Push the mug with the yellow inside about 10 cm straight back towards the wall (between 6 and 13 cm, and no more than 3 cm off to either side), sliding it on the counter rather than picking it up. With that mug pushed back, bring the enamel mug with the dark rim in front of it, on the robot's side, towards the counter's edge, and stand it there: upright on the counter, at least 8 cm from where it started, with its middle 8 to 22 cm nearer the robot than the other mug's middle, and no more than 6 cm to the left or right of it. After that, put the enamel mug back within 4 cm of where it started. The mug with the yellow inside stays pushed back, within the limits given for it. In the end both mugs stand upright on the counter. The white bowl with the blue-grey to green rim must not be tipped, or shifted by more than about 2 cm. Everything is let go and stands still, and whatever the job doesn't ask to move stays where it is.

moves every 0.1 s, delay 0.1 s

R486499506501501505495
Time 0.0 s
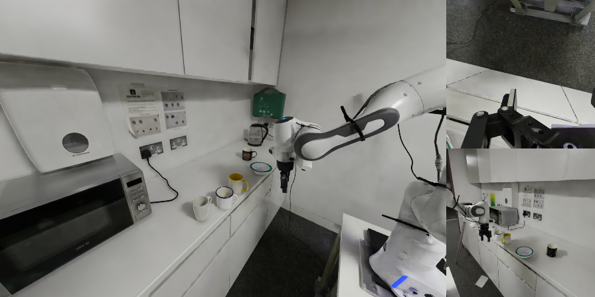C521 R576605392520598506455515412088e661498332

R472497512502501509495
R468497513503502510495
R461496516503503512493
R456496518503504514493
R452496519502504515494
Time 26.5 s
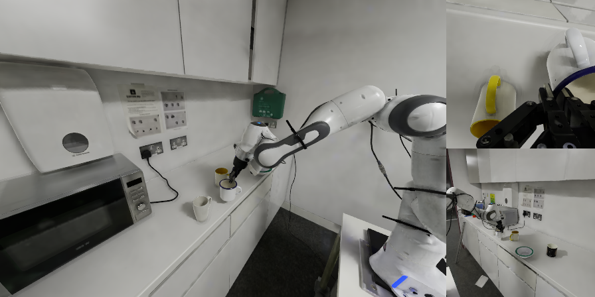C521 R507608406470594514452497412010e630510353

R485516495502501499491
R485516496
R486511498
R488509501503501501491
R489508504503502502491
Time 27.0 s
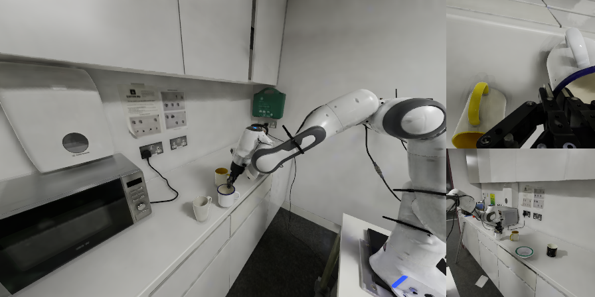C521 R506613404472595513453498412010e627512354

R490508505503502502491
R490509505503502502491
R491510505503502502491
R491509504503502502491
R491506504503502502491
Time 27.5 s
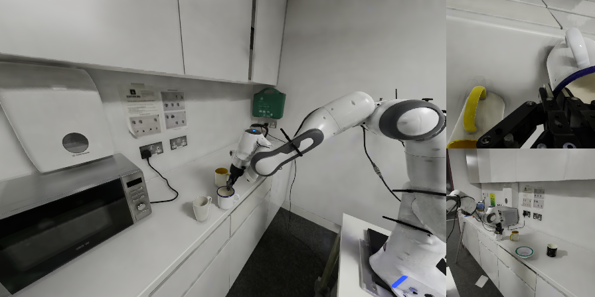C521 R505616404472595513453498412010e626513354

R492503504503502502491
R492501504503502502491
R492500504503502502491
R492500504503502502491
R493500504502502502491
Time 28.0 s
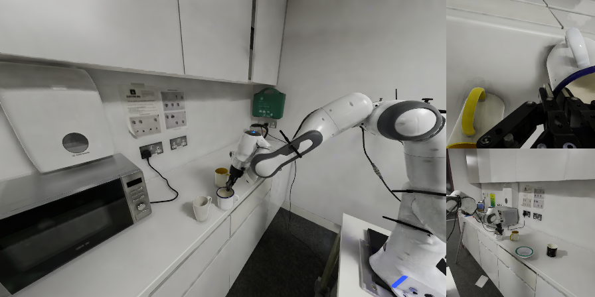C521 R504617404471595514453499412010e625513355

R495500503
R497500503
R498500502
hold
hold
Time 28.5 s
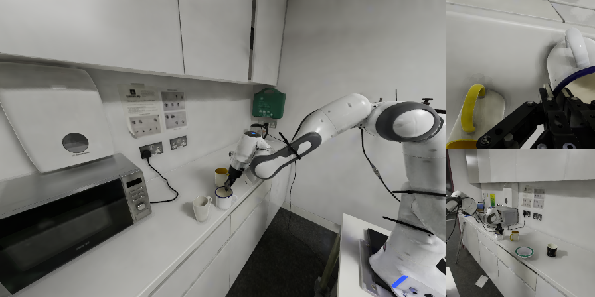C521 R503617405470594516451499413010e624514355

hold
hold
R501500500500499500538
R501500500500499500538
R501500500500499500537
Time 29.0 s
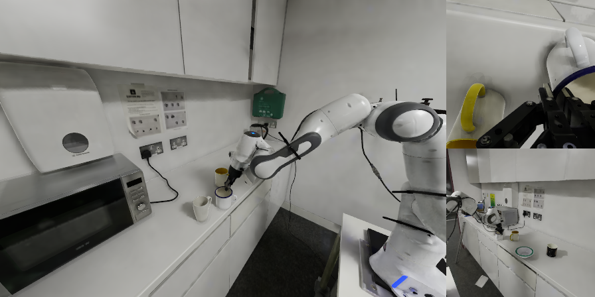C521 R503617405470594516452499413020e624514355

R502501499500499500528
R502501499500499500518
R502501499500499500509
R502501499
R502501499
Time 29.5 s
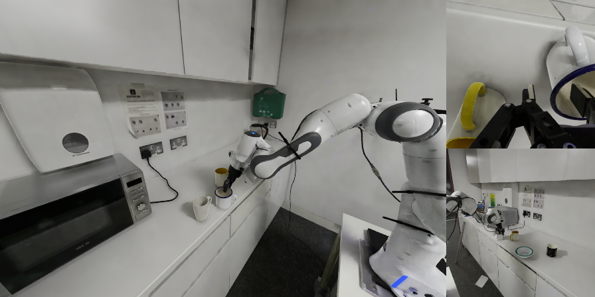C521 R503617405470594516452499412048e624514355

R502501499
R502501499
R502501499
hold
hold
R506483497
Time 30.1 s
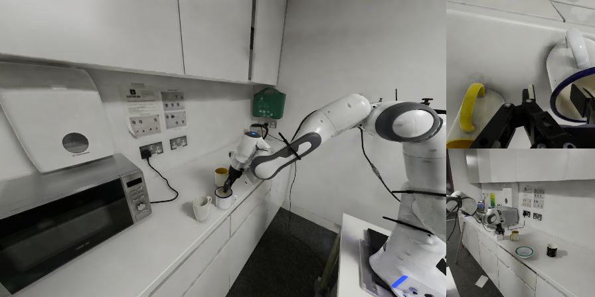C521 R503618405470594516452499412048e625513354

R512466494
R522447488500501499518
R532435481499501498518
R540434475498501498538
R544438472498501498529
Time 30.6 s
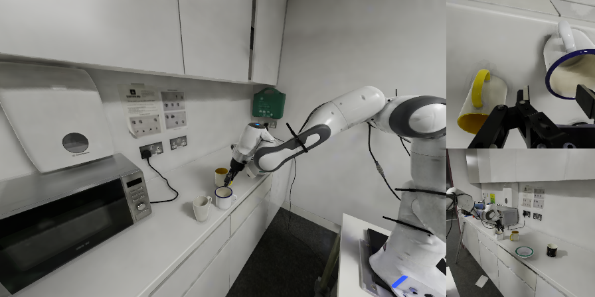C521 R507599402468593517452500412073e633508349

R536460478498500497520
R527480485498500497511
R517495491498500497500
R510503495498501497500
R506504496497501498500
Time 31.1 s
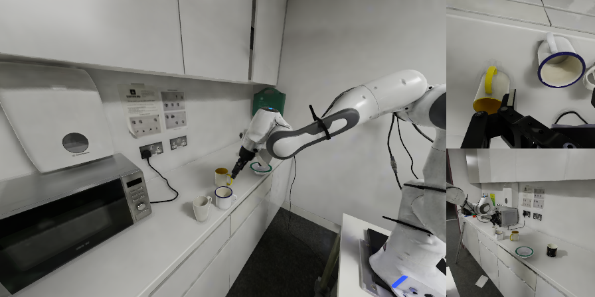C521 R514591398468593517452500412088e642503344

R505501496498501498500
R503499497
R502498497
R501497498
R500497499
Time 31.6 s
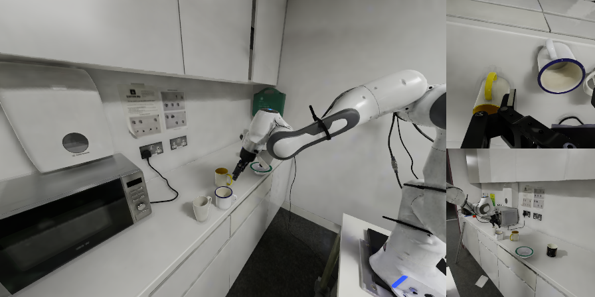C521 R515592397470594516452500412088e642503344

R500497500
R499498501
hold
hold
hold
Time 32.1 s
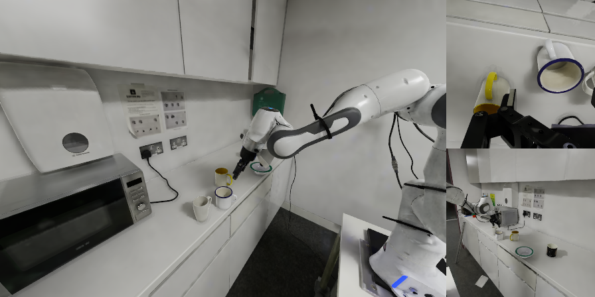C521 R515591397470594516452500412088e642503343

hold
hold
hold
hold
hold
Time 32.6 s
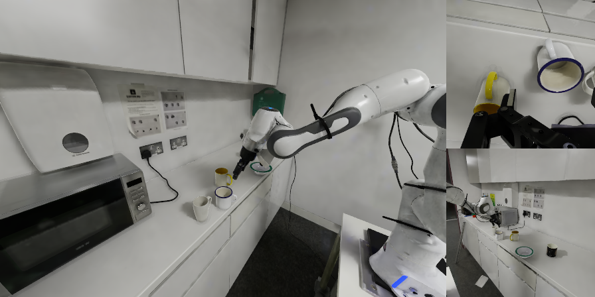C521 R515591397470594516452500412088e642503343

hold
hold
hold
hold
hold
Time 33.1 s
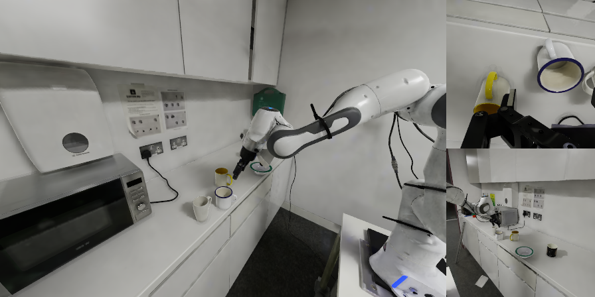C521 R515591397470594516452500412088e642503343

done
